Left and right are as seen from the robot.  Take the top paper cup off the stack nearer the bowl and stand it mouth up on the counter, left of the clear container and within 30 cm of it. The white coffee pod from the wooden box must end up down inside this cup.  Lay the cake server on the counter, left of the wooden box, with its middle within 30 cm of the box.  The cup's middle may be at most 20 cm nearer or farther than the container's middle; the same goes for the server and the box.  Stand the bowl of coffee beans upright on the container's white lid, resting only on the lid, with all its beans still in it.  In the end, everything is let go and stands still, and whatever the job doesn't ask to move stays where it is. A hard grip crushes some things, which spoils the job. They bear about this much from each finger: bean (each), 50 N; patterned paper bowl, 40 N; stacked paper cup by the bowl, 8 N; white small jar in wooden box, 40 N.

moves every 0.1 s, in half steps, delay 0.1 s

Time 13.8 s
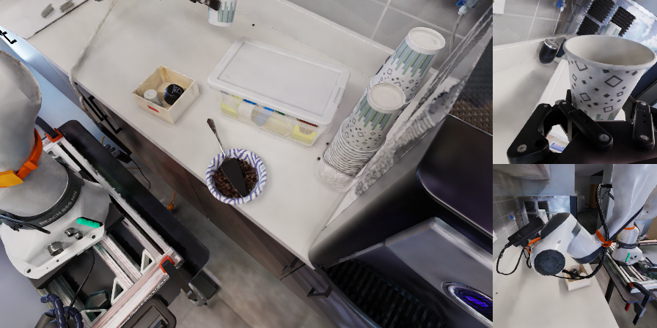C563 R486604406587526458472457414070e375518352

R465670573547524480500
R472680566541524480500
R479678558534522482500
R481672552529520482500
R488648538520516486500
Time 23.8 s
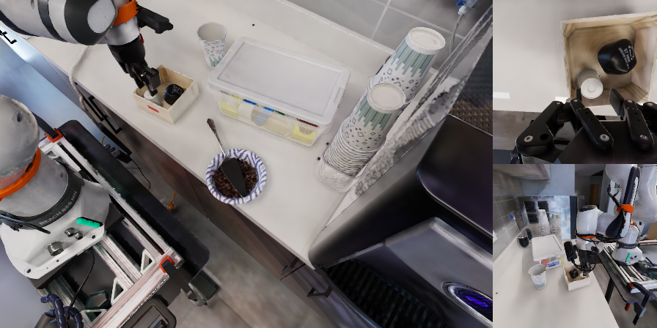C563 R430647380500600501581501441046e410489316

R499528504
R499530504
R500528506
R500530506
R500530506
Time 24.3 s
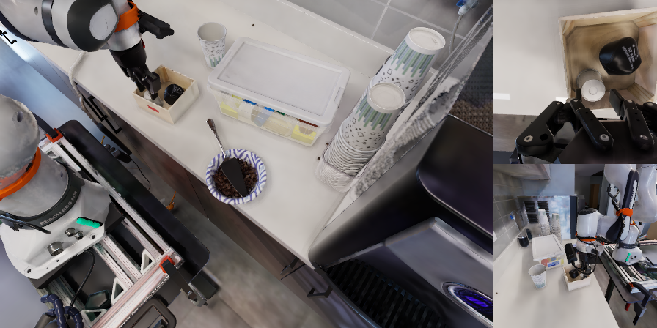C563 R430650379500600501580501440046e411490319

R502528507
R502522507e516512530
R503518508e516510524
R506514508
R508512509
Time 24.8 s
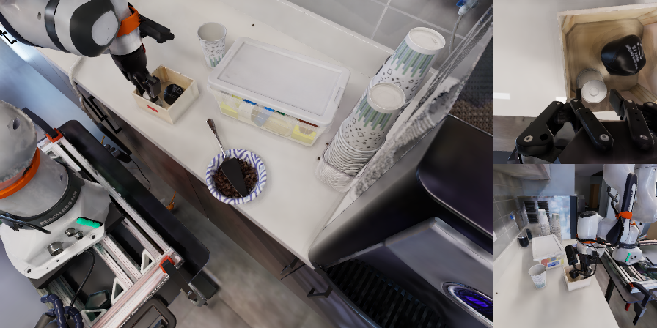C563 R429652379500600501580501440046e412491322

R504510511497502500460
R502510510497502500460
R500508506497504500460
R499508502497502500463
R498508496497502500463
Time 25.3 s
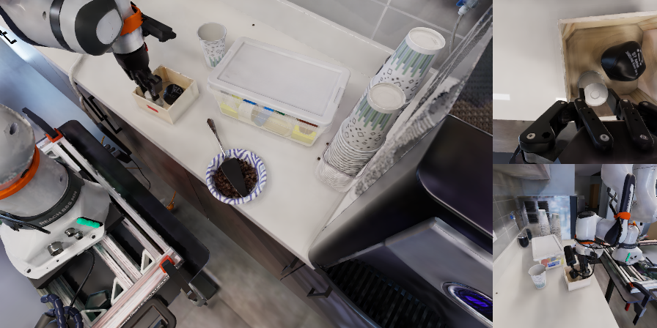C563 R430652381500600501580501440037e413492323

R500500500500500500463
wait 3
R503480503
R505462507
R505424507
R502388501
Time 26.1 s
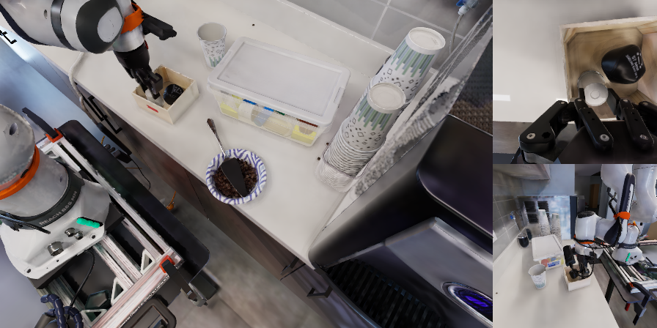C563 R431651382500600502580501440037e412491322

R518364516500506500490
R536354529500514500490
R562364554502526501490
R580382572500534503490
R596412591497538503490
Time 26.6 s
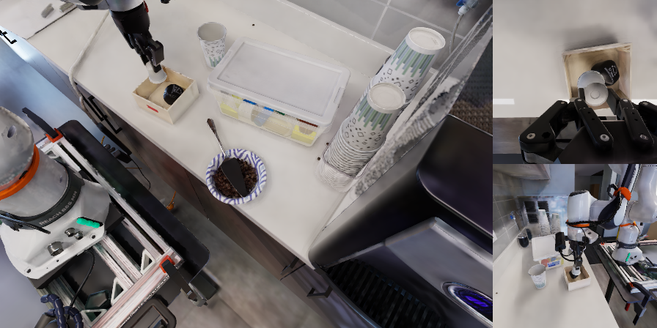C563 R438631390501600502575500434037e409488309

R602438602496540505490
R607470614495542506490
R609496621495542506490
R605514620493540508490
R599520621493538508490
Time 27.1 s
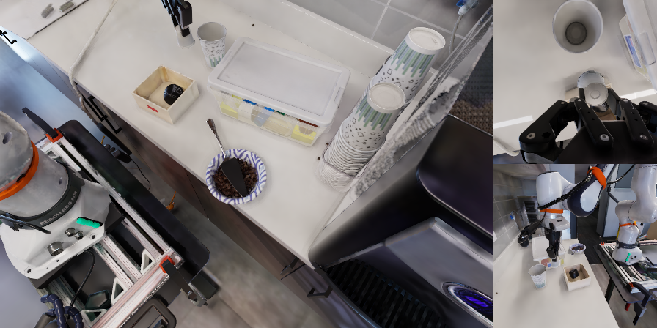C563 R459620408503600502557500418037e414490317

R576518601496530507490
R557510584496524507490
R528502553499514507490
R508492531499508507490
R494486513499504507490
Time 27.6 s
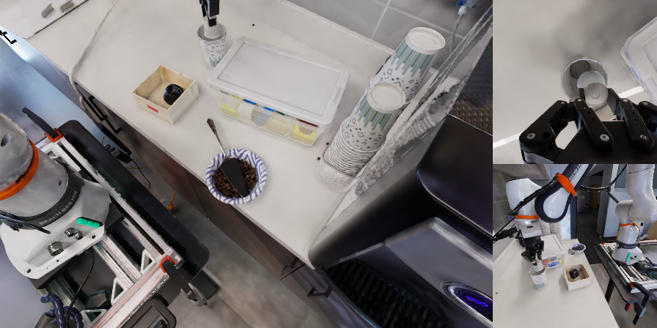C563 R473625423503600500543499410037e423499333

R488482505499504507490
R486482504499504507490
R487484502500504506490
R489486501
R490488499
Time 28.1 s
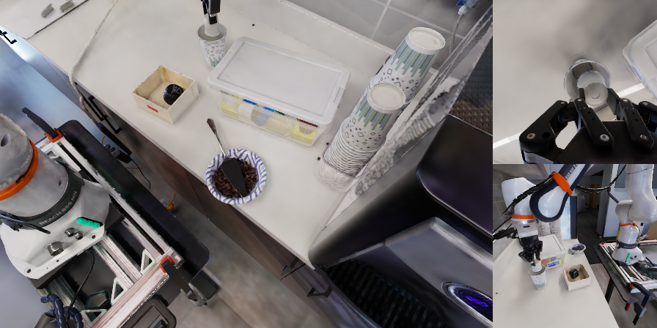C563 R473624425501600500541500409037e423499335

R491492498
R493492496
R495494496
R498496496
R500498494
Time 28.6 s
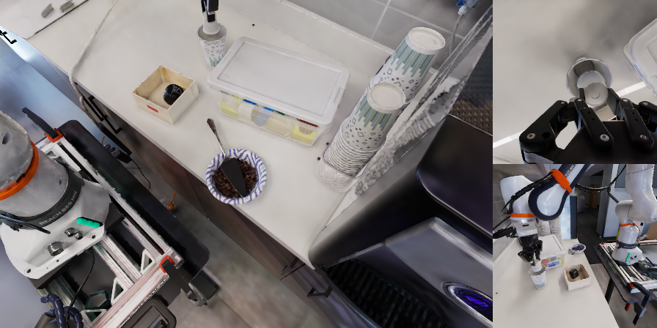C563 R472623425500600500541500409037e423499335

R500500494
R498502496
R498502496
R498502496
hold
hold
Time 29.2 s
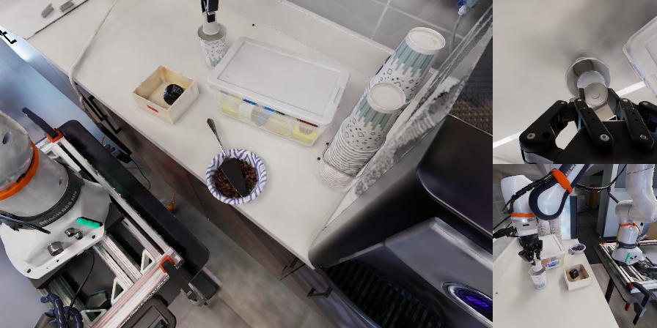C563 R472623425500600500541500409037e423499334

hold
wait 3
R502516507
R502532510
R504556511
R504580514
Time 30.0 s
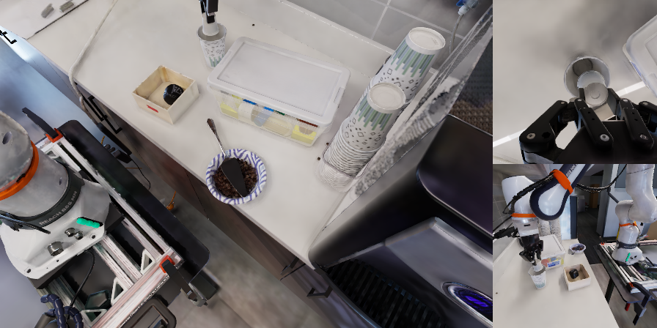C563 R472624424500600500541500409037e423499335

R505592515
R506594518
R504582517
R504566517
R502554515
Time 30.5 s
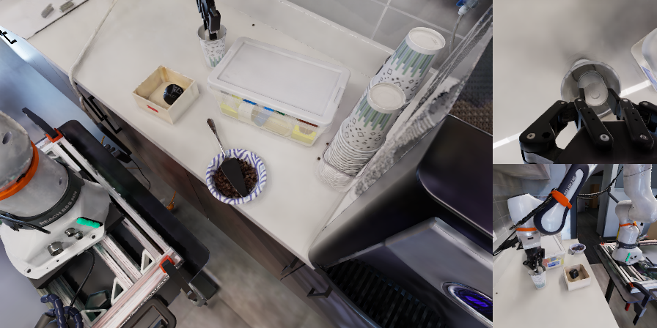C563 R472637424500600499541499409037e425503340

R502546515
R502534515
R500526516
R500518516
R501514517
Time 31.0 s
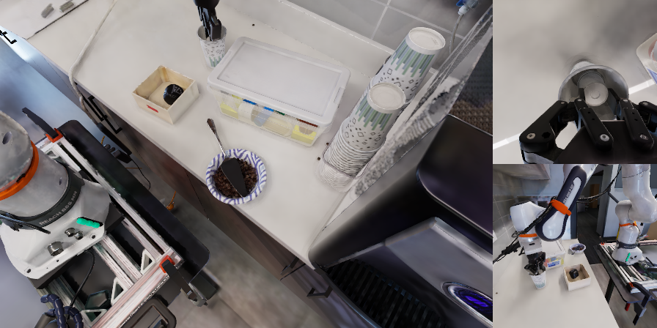C563 R472642424500600499541499409037e426506343

R500514516502500501514
R500514516
R501512514
R504510514500498500496
R505506510500500500490
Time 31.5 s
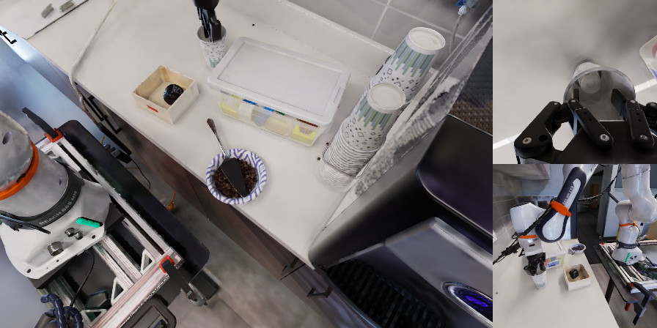C563 R472643425500600500541500409051e426506343

R505502507500500500491
R504500501
hold
R501498496
R500498497
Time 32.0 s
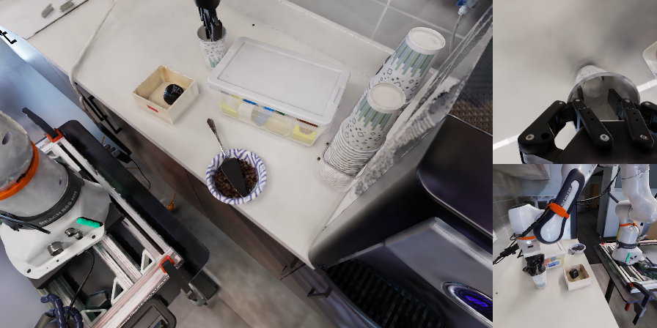C563 R473644426500600500541500409041e427507345

R500498497
R497498497
R498498496
R500498497
R500498497
R500498497
R500498497
R500498497
R500498497
R500498497
R500498497
R500498497
R500498497
R500498497
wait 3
R498476499
R498454499
R498414493
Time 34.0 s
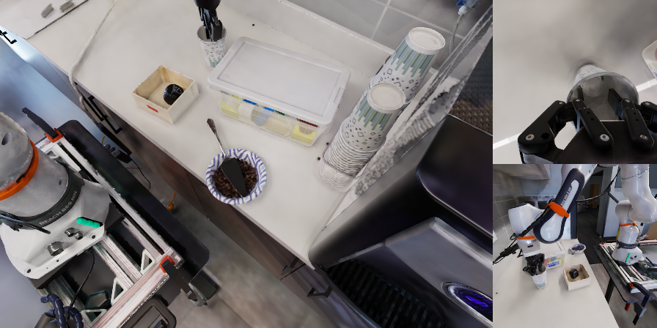C563 R472643426499600500541500409041e427506343

R499384489500504500500
R493396438502524501500
R488422389502544504500
R482460341503560505481
R470486315503570508481
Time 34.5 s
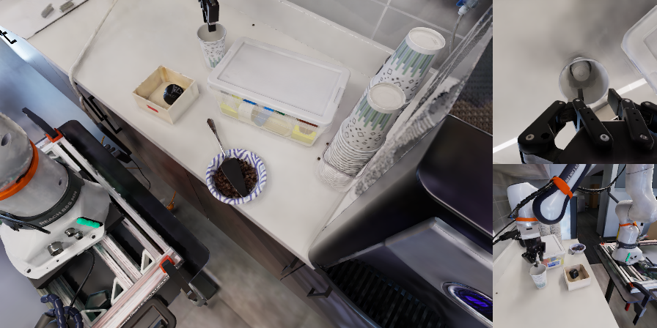C563 R473627419498600500532500405040e423498332

R466494311506574508484
R465494315509578508494
R469492319510582506500
R478490322510586506500
R491488328510590506500
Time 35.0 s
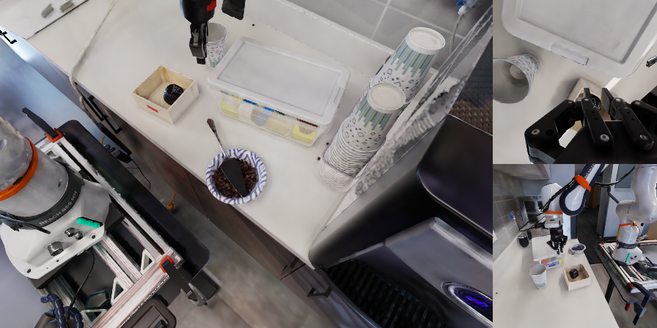C563 R470626384492600500489499401022e416489311

R501488331513594506500
R515490343513596506500
R522492352513598506500
R534512373512596505500
R541532389510594506500
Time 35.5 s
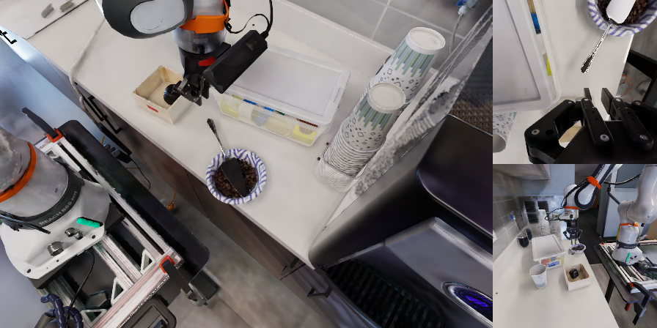C563 R473625351489599508438499422022e409487292

R539564433509576505500
R537592466506558502500
R532598494500538500500
R529598507496522499500
R527572505494512498500
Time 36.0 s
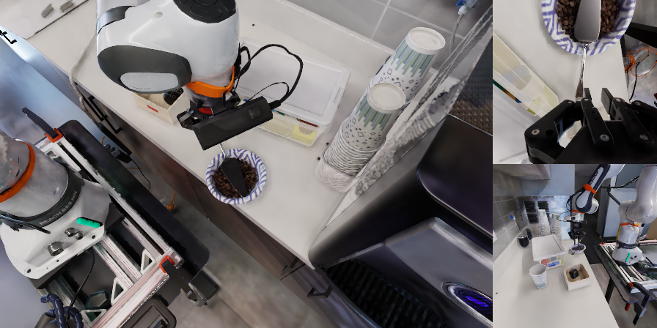C563 R477635341489598519412500452022e412487292

R530546502494508498500
R533524499495506496500
R530510499497504495500
R525506498500504494500
R523506498500504494500
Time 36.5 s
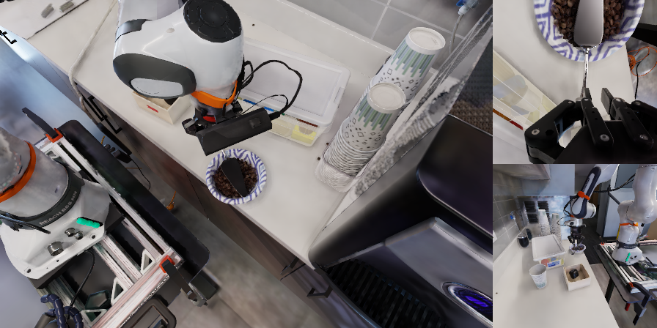C563 R478642341489598517411498454022e419488301

R517508499
R511508499
R506506500
hold
hold
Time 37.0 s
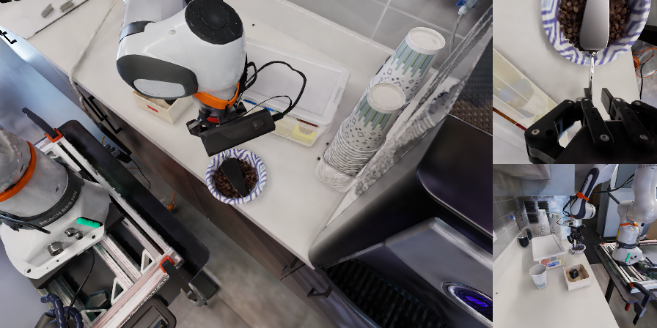C563 R481643341491598517410500456022e421489303

hold
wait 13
R500510500
R500524500500504500500
R499538502
R499552502
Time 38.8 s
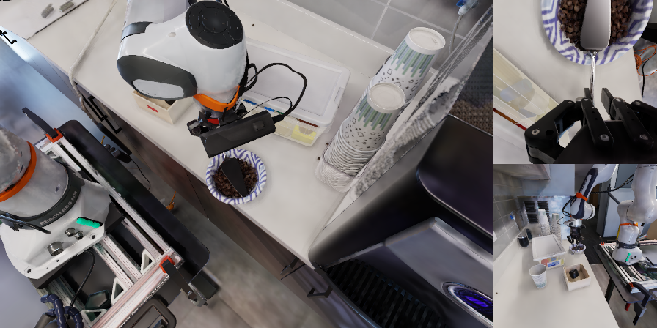C563 R481643341492598519410501457022e421489304

R499558502493500499500
R502558504493498499500
R506546505493498499500
R507534504493498499500
R507524504494498500500
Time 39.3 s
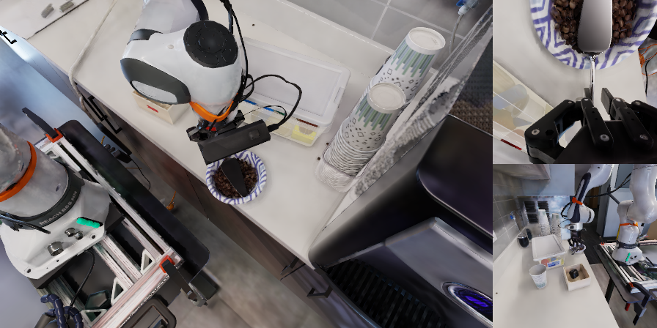C563 R480650342492598519409501458022e425491311

R507516504
R505514504496498499478
R505512504497498500478
R503512503497500500481
R503510500497500500491
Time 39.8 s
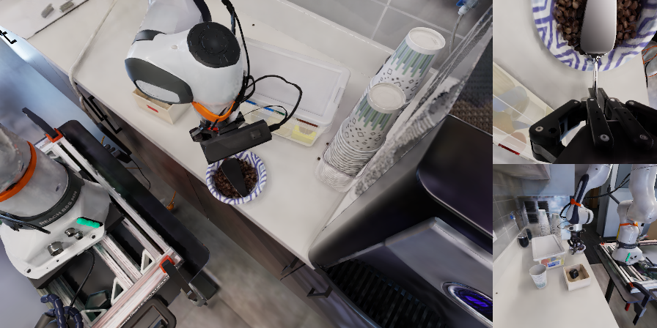C563 R480651342492598518410501457009e426492313

R501508498497500500493
R501504496497500500493
R502488494490500496493
R502472494481500491493
R498446496475502489493
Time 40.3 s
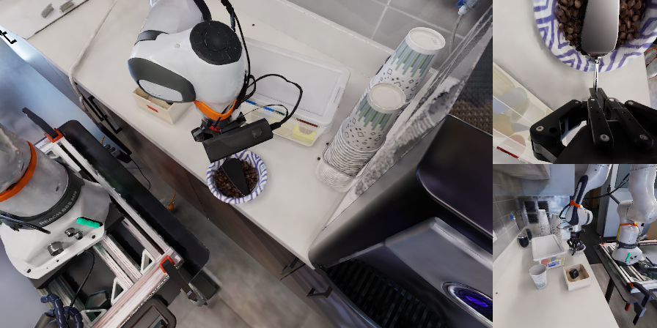C563 R482652342493599515410500456008e427492314

R489424501475504486493
R480414504482506487493
R476412500488508489493e431468379
R471430496494508495493
R475450489500508500493
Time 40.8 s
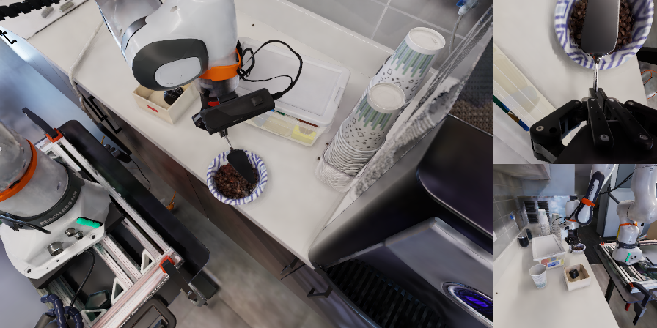C563 R484643343501600498411500454008e422490307

R478468483502508501493
R479480482500506503493
R480484483499506502493
R482484484
R485484490
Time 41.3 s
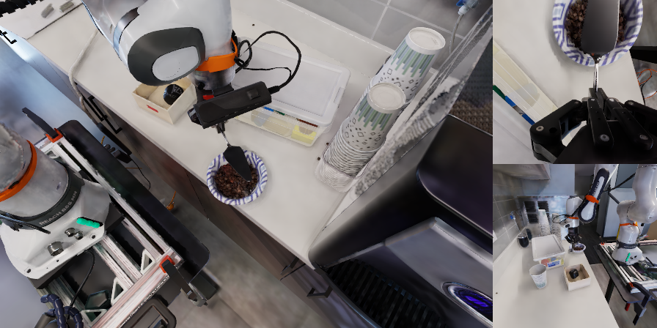C563 R482640343501600498410500456008e419488302

R490484494
R494488498
R498494499
hold
hold
